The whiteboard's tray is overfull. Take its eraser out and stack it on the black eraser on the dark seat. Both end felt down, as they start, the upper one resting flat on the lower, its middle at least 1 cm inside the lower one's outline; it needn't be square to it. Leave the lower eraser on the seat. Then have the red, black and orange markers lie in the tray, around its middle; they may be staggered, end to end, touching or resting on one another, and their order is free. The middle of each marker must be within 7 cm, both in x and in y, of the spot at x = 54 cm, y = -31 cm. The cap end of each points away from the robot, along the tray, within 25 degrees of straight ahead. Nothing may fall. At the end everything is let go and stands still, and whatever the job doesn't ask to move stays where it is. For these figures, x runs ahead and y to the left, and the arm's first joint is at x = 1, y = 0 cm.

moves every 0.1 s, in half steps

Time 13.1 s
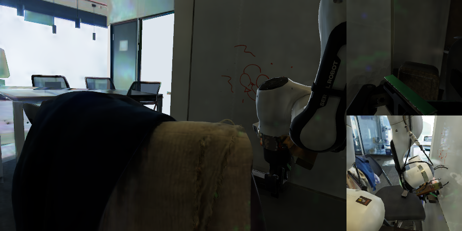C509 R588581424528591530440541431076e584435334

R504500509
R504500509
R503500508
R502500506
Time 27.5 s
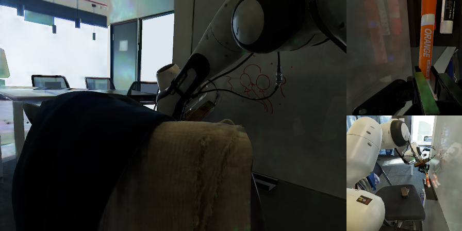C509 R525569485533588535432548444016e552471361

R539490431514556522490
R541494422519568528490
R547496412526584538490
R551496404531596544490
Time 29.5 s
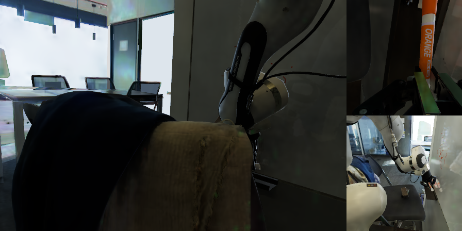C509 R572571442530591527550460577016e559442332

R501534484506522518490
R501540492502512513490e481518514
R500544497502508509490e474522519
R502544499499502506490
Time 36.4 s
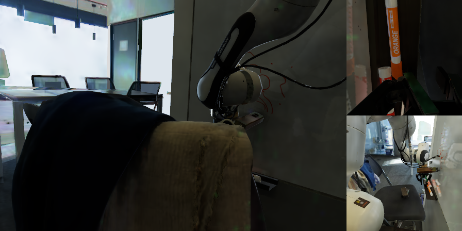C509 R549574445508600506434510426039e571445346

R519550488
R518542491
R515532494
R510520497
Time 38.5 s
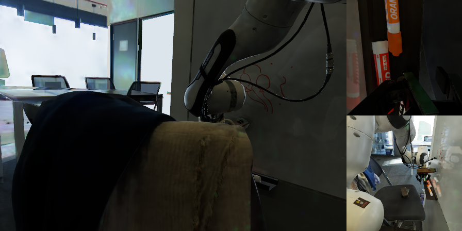C509 R539580454507599508433510426038e565453353

hold
hold
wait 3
R502484496
R506468491
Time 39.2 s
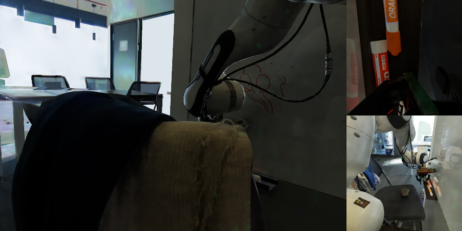C509 R539581455507599508433510426038e565453353

R505450494502500499512
R505432494500500497512
R494442515502500496510
R484458535505500494500
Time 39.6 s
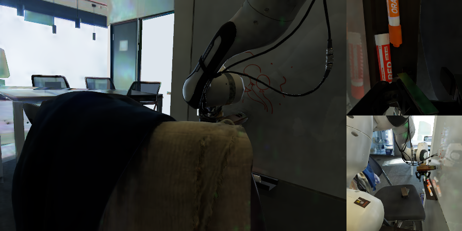C509 R537574456506599508433510426051e565452352

R469476556509500488500
R460492570512500483500
R449502583516500481500
R444506592518498477500
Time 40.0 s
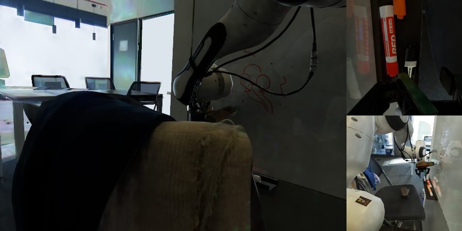C509 R529571464510599513433517428051e561456354

R447504592516498478500
R453502590516500478500
R471496572514500482500
R485490554512500483500
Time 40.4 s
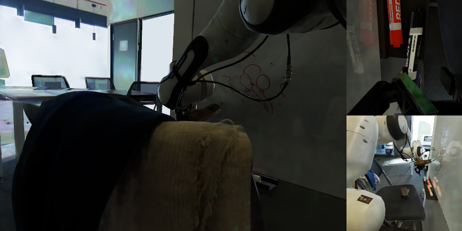C509 R520571473516597520435526429051e554465358

R501490534509500488500
R510490523506500491500
R515492516504500492500
R517494512502500493500
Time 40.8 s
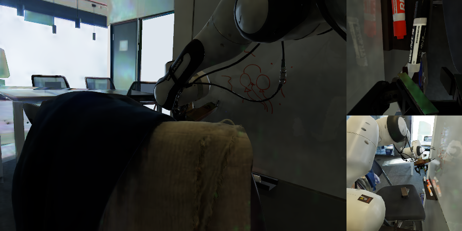C509 R519571476518596522435528429051e553467359

R517496510502500493500
R516496508502500493500
R513498508502500493500
R508498504
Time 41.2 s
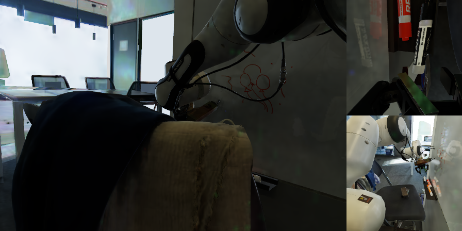C509 R521570477521595522436530430051e552468359

hold
hold
hold
hold
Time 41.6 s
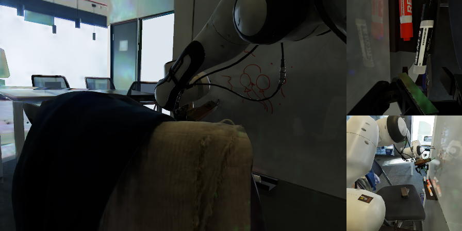C509 R521570477521595523436531430051e552468359

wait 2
R498510507
R497520512500502500500
R497534520498506501500
R498546524500510503500
R500552527500512503500
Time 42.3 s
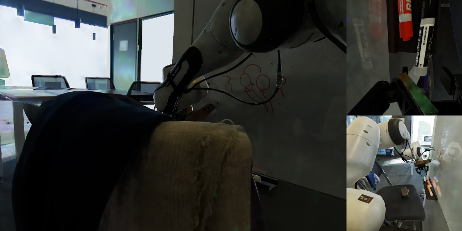C509 R521574479523595522435532432051e551472361

R500554527500514503500
R502542519499512506500
R501528512499510506500
R499514506498506507500
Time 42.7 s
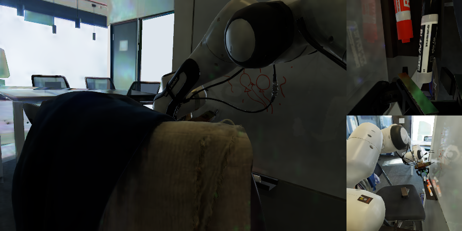C509 R522580481525594522432533435051e550477363

R496504505498504507500
R495500504498502507500
R497502502498502507500
R496504501498502507500
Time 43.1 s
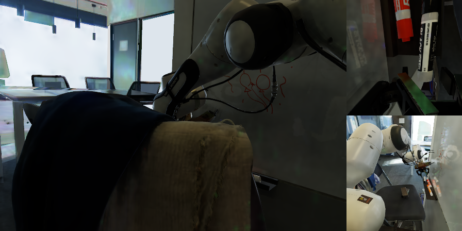C509 R522580481525594521431533436051e550478363

R498504501
hold
hold
R496502498
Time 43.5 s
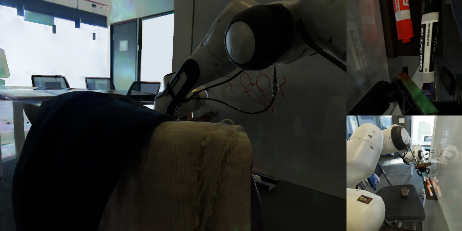C509 R522580481524595521429531437051e550478364

R496502498
R496500498
hold
hold
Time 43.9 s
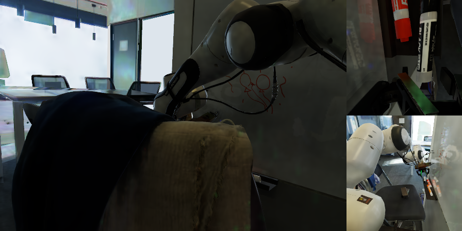C509 R522581481523595520430531436051e551478364

hold
R500498500500500500460
R500498500500500500460
R500498500500500500460
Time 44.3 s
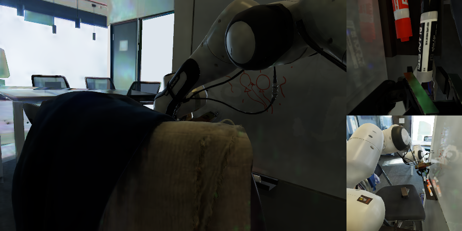C509 R522581481523595520430531436033e551478364

R500500500500500500462
R500500500500500500472
R500500500500500500480
R500500500500500500480
R500500500500500500480
R502484493
R504470489
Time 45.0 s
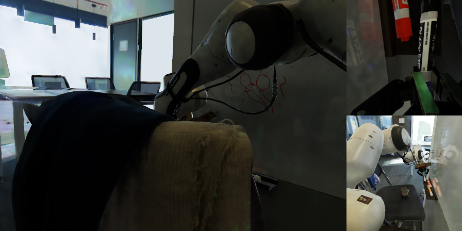C509 R522580481523595521430531436021e551477364

R504446489
R506426488
R511426482500506500490
R515434476500512500490
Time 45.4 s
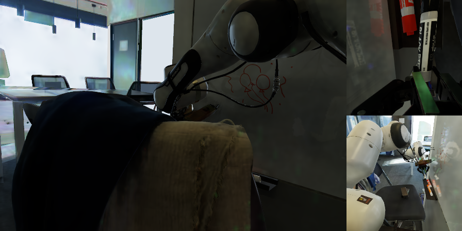C509 R521572482521595522429530436021e552474363

R524458465504528502490
R531478452506542505490
R541492437512562509490
R546496428515576514490
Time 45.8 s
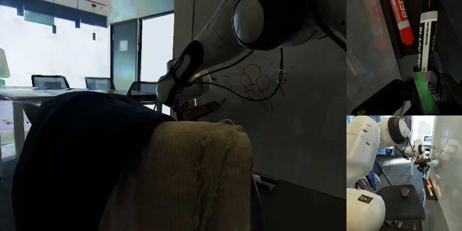C509 R524569478522595520417529453021e552469360

R553494420522594519490
R559492411525606524490
R568490404529620526490
R574490395530628527490
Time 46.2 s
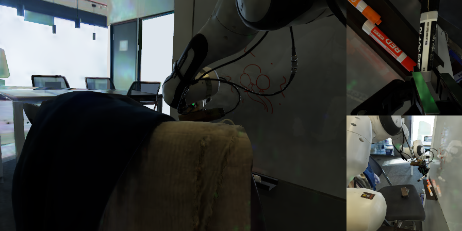C509 R531569470523595519403522504021e552461352

R580492390532636529490
R583492388531642532490
R586494388532644533490
R589494391532646533490
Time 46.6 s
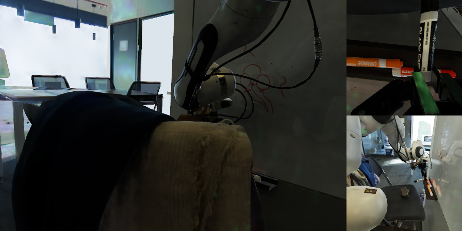C509 R543569458523596518428505569021e552453343

R588496397532644533490
R584498402532642533490
R580498410531634532490
R575500417529628528490e541450444
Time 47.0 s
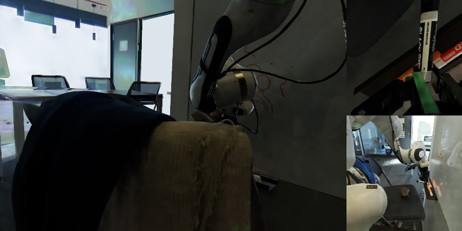C509 R556569447523596517490485598021e554446335

R567500425526614528490e538456451
R558500434524604525490
R548500444520588523490
R538500451518576521490
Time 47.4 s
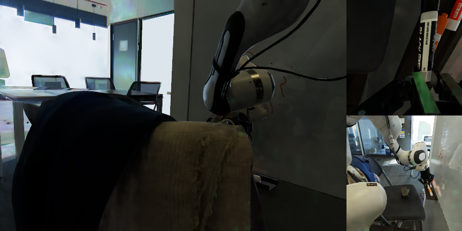C509 R565569440523596516539476589021e556443330

R526504465515556516490
R519508476512542513490
R512512486508526511490
R508512494506516508490
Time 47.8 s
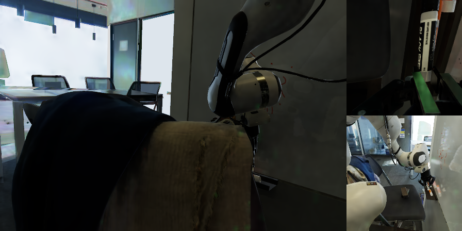C509 R568571437522596515556475579021e556443329

R509512498506512505490
R508514501505508504490
R510512500505508504490
R510510500505506504490
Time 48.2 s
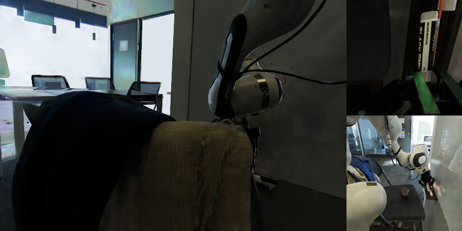C509 R569572437521597515558475578021e556443330

R508506501504506502490
R507504500504506502490
R504504499504504502490
R504504499504504502490
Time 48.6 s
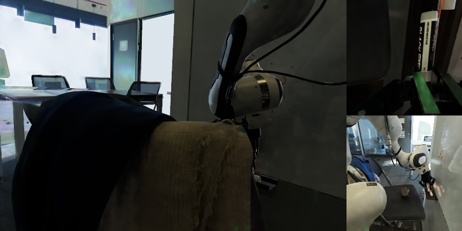C509 R569572438521597516558475578021e556443330

R504502499504504502490
R503502498
hold
hold
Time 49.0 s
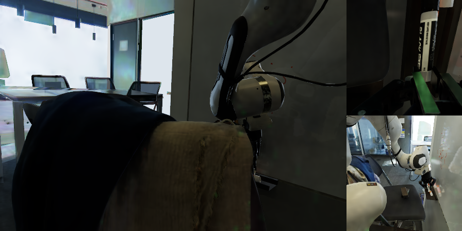C509 R570573438521596517559474576021e556443330

hold
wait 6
R497502500499500498490
R498506501498500497490
R500510500494500492490
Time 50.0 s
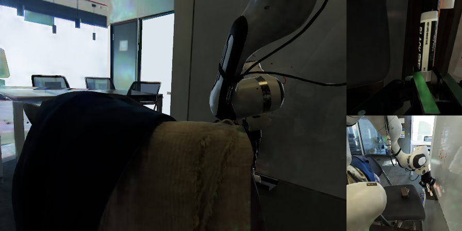C509 R569573437521596517559474576021e556443330

R503514500492500489490
R507516502489502486490
R511516504489502486490
R513512508492502486490
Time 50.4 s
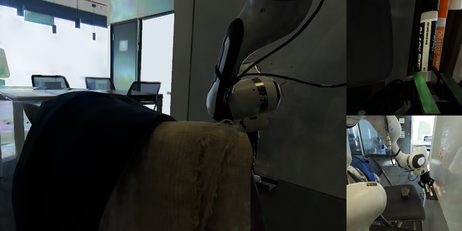C509 R568575436522596515559475577021e554444331

R514508509493502488490
R514506505494502489490
R514504505493502490490
R511504504494502492514
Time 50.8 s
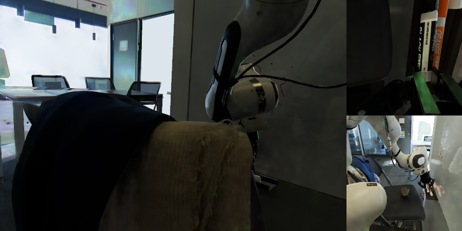C509 R569575437524596513559475577021e553445331

R511502504496500491509
R508502504498500494509
R505502504
hold
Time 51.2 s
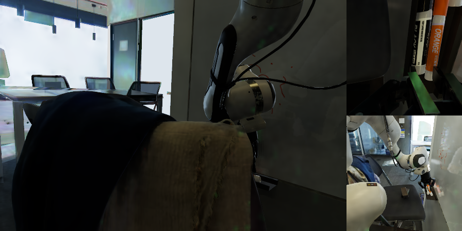C509 R570576437527596512558474577029e551447332

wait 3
R498498497
R498498497
R498498497
R498498497
R498498497
R498498497
R498498497
R498498497
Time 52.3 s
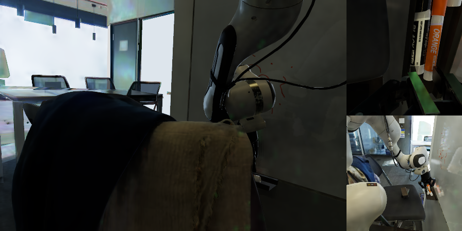C509 R570575438527595512558474577029e551447332

hold
hold
R502502496
R502502496
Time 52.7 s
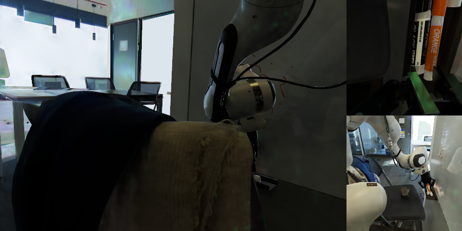C509 R570575437527596512558474577029e551447332

hold
hold
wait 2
R498486497
R496470491
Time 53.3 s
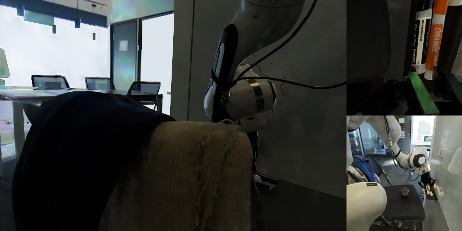C509 R570575437527596512558474577029e552446331

R492452489500498500500
R486440485
R479452496496486498500
R475470506493474498500
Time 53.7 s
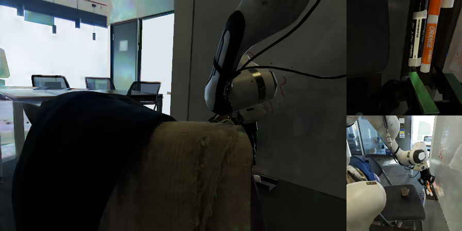C509 R568568437527595513555474579029e554443328

R470486523488452494500
R466494535486436491500
R457498552481414484500
R451498562478400481500
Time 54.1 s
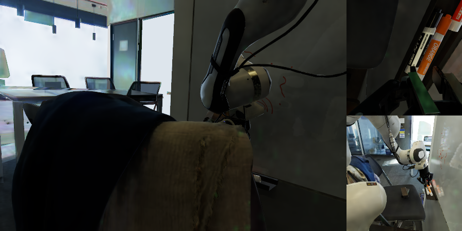C509 R562567440527595515526478594029e556443330

R447500572475384476500
R441504579472374473500
R438508584469362468500
R437514587467356462500
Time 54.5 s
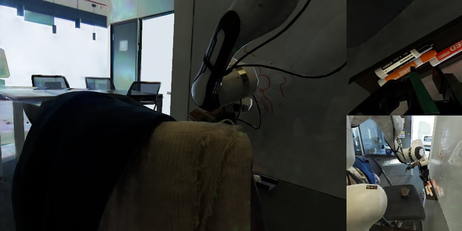C509 R552565450525594521462489592029e557445336

R436518588465352456500
R434524589464350452500
R433528587464350449500
R435534586463352448500
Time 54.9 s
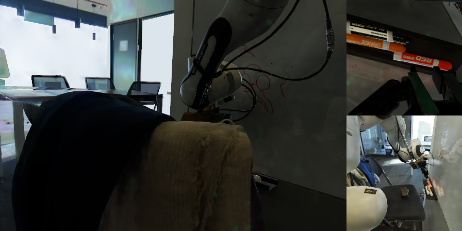C509 R542563462526593528409513540029e556450343

R438538581463360448500
R441540579463368448500
R445544571467380450471
R449548566470392453471
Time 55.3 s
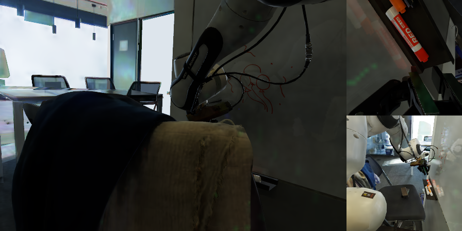C509 R533563472527590533410536474022e555456349

R458556554472408459473
R464562545475422464483
R474558529480442473493
R484554515483458478500
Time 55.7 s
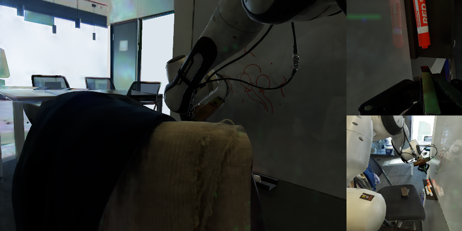C509 R528564478528589536432545442000e553461354

R489550506488474484500
R493546500489484488500
R496546498491490492500
R496546498491494492500
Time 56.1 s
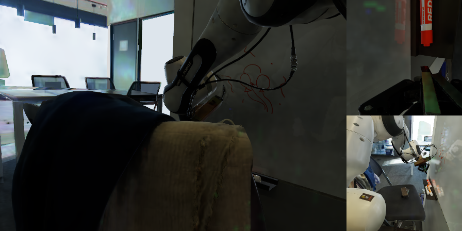C509 R528564479528589536438546437000e553462354

R498546497492494493500
R496548498492494493500
R496544498494496495500
R497532500495498496500
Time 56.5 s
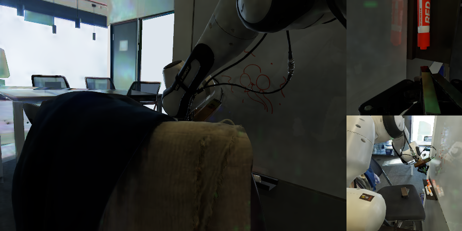C509 R528569478530589534440546434000e552464356

R498518501
R498502501
R497494500
R498492497
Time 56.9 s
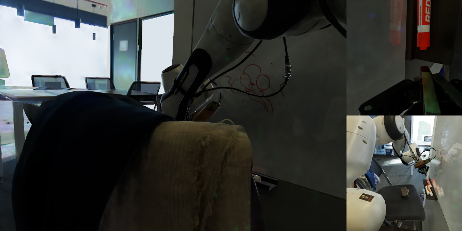C509 R527571479531589534441546433000e551466357

R498496494
R500498493
R501500494
R501498494
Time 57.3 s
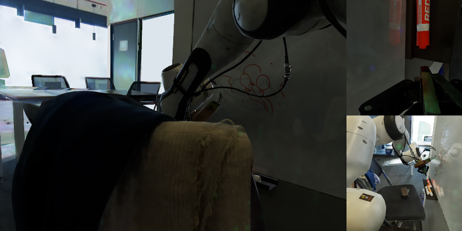C509 R527570479530589534441545434000e551466357

R501498494
R501498494
R501498494
R503506500
R502514506
R506526511
R508536517502500499500
R510546520
R508550524505500496500
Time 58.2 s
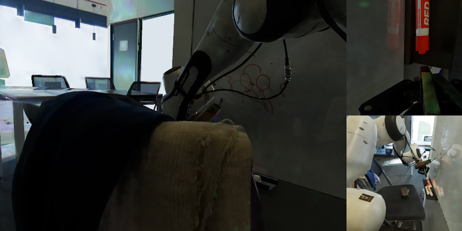C509 R529574479531589532440545433000e551467358

R505546526506500498500
R500538530507500500500
R502522523508500501500
R504508515508500501500
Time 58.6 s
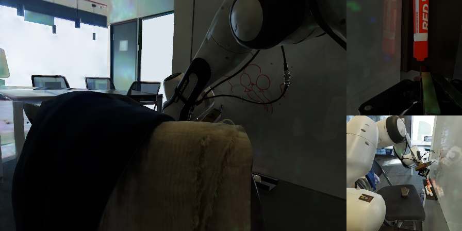C509 R530578479532589531441545433000e551469359

R511500504510500503500
R521498494508500501500
R535498484508500501500
R544496475508500501500
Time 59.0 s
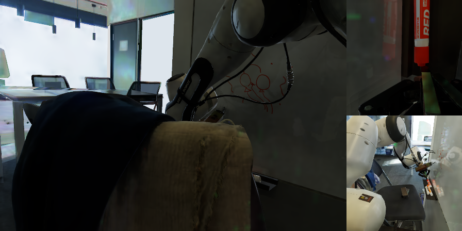C509 R533579478532590531440544433000e552468358

R549494468507500500500
R551492464509500498500
R546494465509500498500
R542496466509500498500
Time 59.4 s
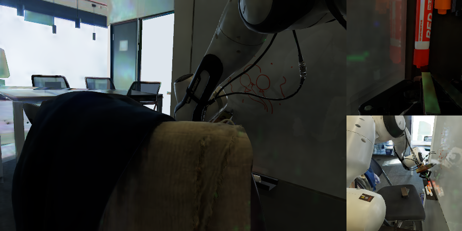C509 R540579473532589532441545433000e554463356

R532500476507500500500
R523502488507500500500
R515502496508500501500
R511500502509500498500
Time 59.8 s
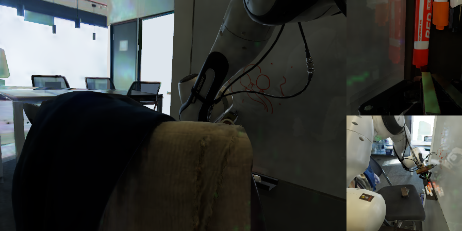C509 R542579471531590531441544433000e555460354

R508500504509500498500
R508500504509500498500
R508500504509502498500
R508500504509502498500
